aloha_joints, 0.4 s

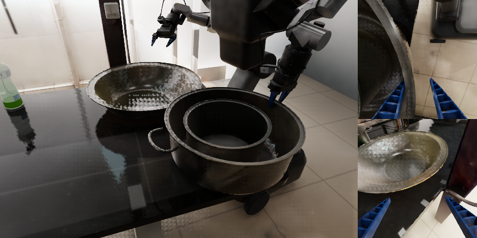R joints 31 -35 -51 -113 73 -78 30, 251 -394 202, 68 51 -52, 55 -83 -8, 101. L joints -48 135 -89 -134 -64 -34 4, 130 413 158, 6 -17 -98, -100 -4 -5, 45. Camera 857 947 613, -41 -73 -54, -88 48 1
[-0.832, 2.353, -1.550, -2.334, -1.125, -0.600, 0.071, 0.44, 0.537, -0.619, -0.887, -1.978, 1.266, -1.357, 0.517, 1.00]

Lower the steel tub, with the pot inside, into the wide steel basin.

[-0.956, 2.465, -1.546, -2.164, -0.829, -0.817, 0.229, 0.45, 0.275, -0.918, -0.534, -1.525, 0.898, -1.567, 0.277, 1.00]
